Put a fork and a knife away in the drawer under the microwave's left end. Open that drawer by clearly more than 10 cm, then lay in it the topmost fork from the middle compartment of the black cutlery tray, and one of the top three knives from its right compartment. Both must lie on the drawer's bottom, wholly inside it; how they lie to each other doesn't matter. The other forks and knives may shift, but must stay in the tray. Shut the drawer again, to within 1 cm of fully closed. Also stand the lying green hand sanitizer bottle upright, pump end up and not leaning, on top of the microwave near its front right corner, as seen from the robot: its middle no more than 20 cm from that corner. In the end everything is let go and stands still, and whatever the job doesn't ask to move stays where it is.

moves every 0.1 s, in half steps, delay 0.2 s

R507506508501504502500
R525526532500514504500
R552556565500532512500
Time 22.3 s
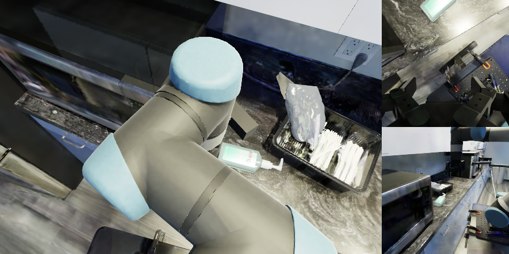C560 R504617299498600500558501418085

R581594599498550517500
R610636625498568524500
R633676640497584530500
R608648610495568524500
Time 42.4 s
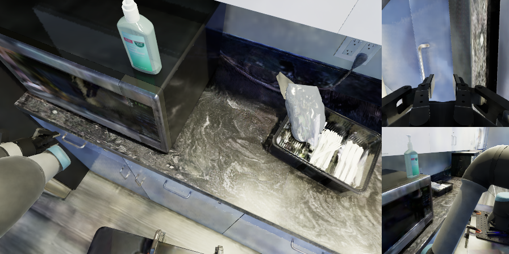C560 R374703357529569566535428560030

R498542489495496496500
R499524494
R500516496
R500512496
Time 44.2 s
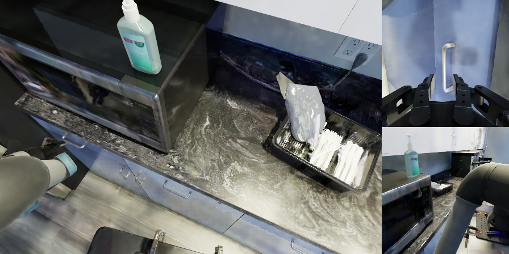C560 R374718357530571564529430565030

R507518519
R508518518
R508518518
R508516518
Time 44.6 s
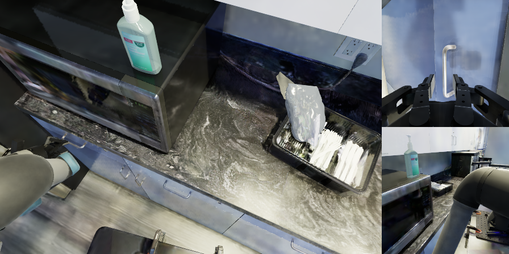C560 R374721359530571564529430565030

R507516517
R507514517
R506512515
R508510514
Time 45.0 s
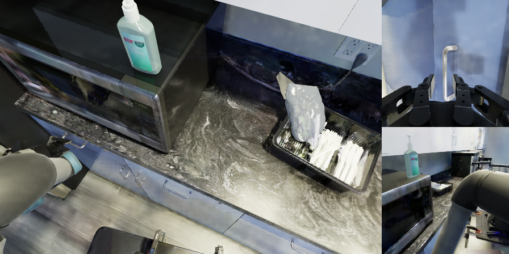C560 R375723361530571564529430565030

R507510512
R506508510
R506508510
R505506509
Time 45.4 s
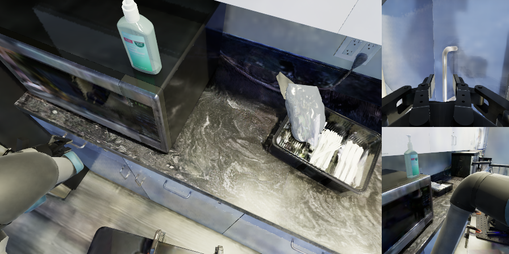C560 R375724362530571564529430565030

R505506509
R505506509
R505506509
R505506509
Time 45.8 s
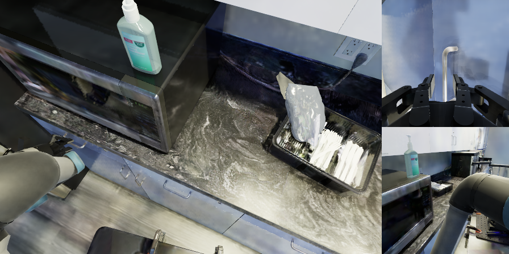C560 R376725363530571564529430565030

R505506509
R504504507
R504504507
R504502507
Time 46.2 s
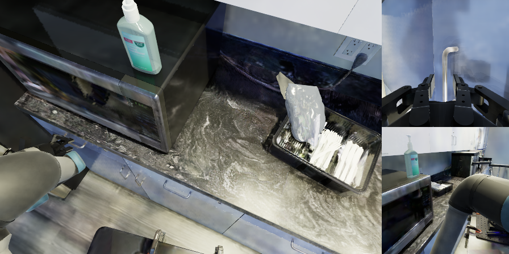C560 R376726364530571564529430565030

R503502505
R505502504
R505502504
R505502504
R502502503500502500470
R501500502500502500470
R500500500500500500470
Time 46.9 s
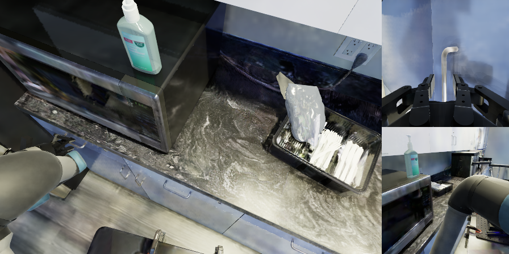C560 R376727365530571564530430565030

hold
R499500498500500500483
R500496496500500500492
R500498496500500500492
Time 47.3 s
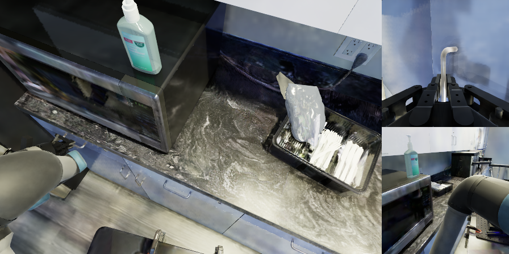C560 R377727365530571564530430564008

R500498496500500500492
R501498495
R501498495
R495498484
R492498475
R486498464
R482498457
R482498453
R480498449
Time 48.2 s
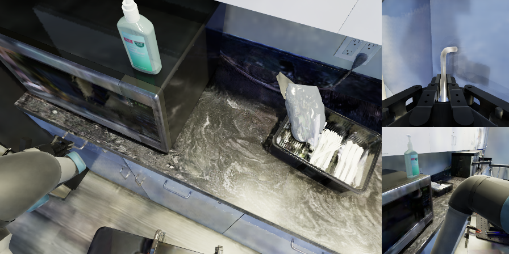C560 R376727363530571564530429564008

R480498449
R482498457
R483498459
R482498457
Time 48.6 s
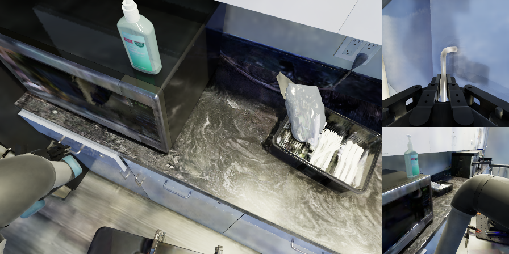C560 R373727358530571564530429564008

R481498456
R481498451
R480498449
R479498448
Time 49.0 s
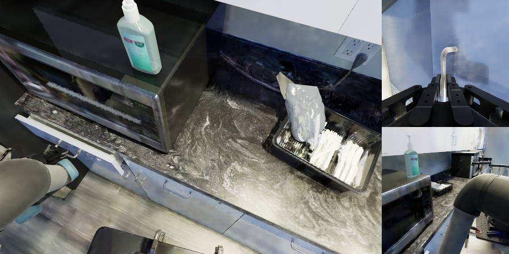C560 R371727354530571564530429564008

R479498448
R482498457
R482498457
R482498457
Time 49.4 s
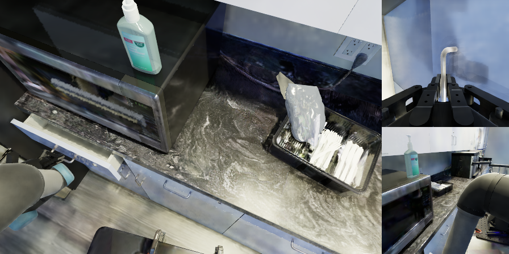C560 R369727348530571564530429564008

R480498454
R479498452
R478498450
R477498449
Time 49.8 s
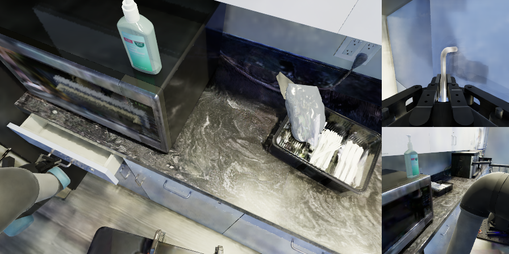C560 R367727344530571564530429564008

R477498449
R481498456
R481498456
R481498456
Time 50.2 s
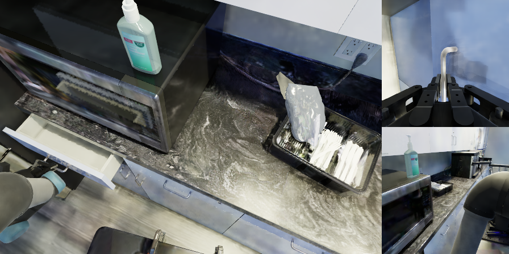C560 R364727339530571564530429564008

R480498454
R478498450
R477498449
R477498449
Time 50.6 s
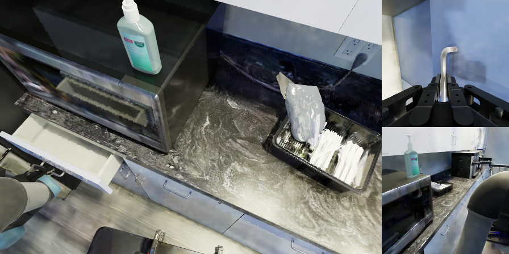C560 R362727334530571564530429564008

R477498449
R482498457
R481498456
R481496456
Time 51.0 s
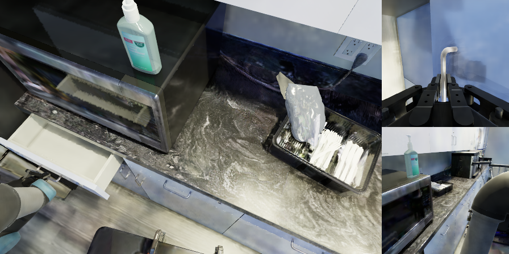C560 R360727329530571564530429564008

R479498452
R478498450
R477498449
R477498449
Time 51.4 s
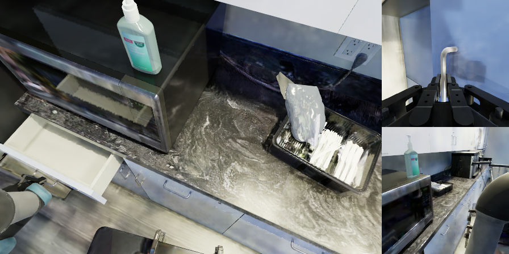C560 R358727325530571564530429564008

R476498447
R479496457
R484496465
R487496473
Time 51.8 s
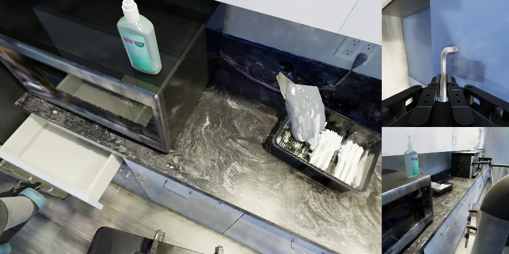C560 R356727319530571564530429564008

R490496478
R492496482
R494496485500500500516
R496496489500500500516
